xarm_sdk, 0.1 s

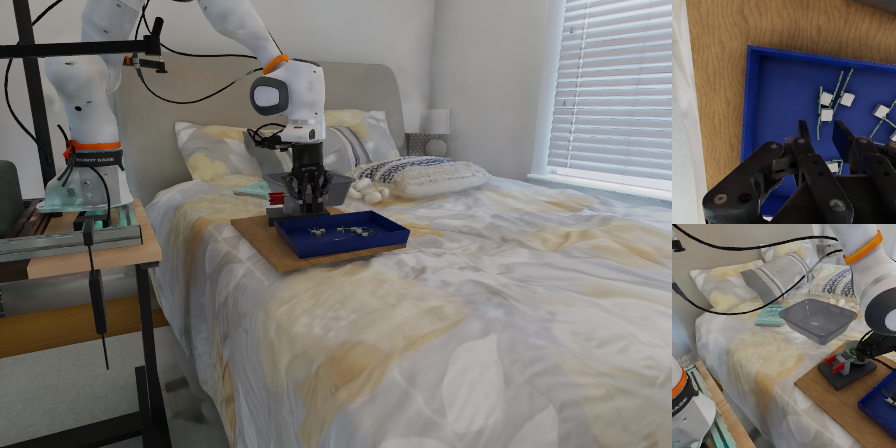R 487 -290 104, 2 3 -100, 99 12 2, 29. Camera 164 -1309 344, 35 90 -25, 93 -36 0
arm.set_servo_cartesian([487.4, -290.2, 104.0, 178.6, -1.8, 97.1])
arm.set_gripper_position(279)

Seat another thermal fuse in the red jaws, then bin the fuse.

arm.set_servo_cartesian([498.0, -293.9, 91.7, 178.6, -1.1, 97.5])
arm.set_gripper_position(271)
